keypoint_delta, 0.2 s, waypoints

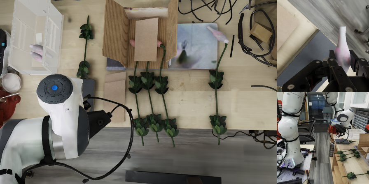R -333 748 -6, -29 94 -20, -69 -35 -63, 29. Camera 865, -15 98 12, 99 15 0

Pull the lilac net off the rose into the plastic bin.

R431465535504499522512511523
